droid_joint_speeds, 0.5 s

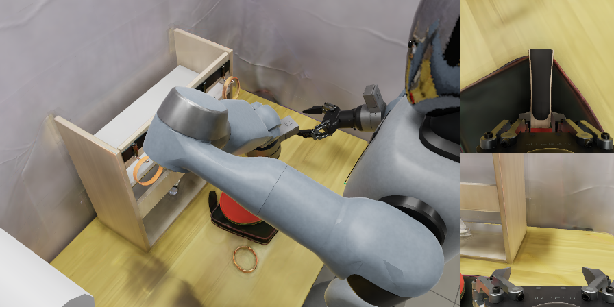R joints -67 -11 -31 140 58 32 45, 345 -281 151, 88 14 -44, 16 -99 0, 91. L joints -44 -87 99 -98 -66 31 26, 321 -117 43, -11 -21 -97, -89 45 0, 25. Camera 41 550 1006, 36 -55 -75, -84 -55 0

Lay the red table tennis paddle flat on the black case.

[0.00, 0.00, 0.00, 0.00, 0.00, 0.00, 0.00, 0.12, -0.15, 0.06, -0.07, -0.08, -0.04, 0.04, 0.09, 0.46]
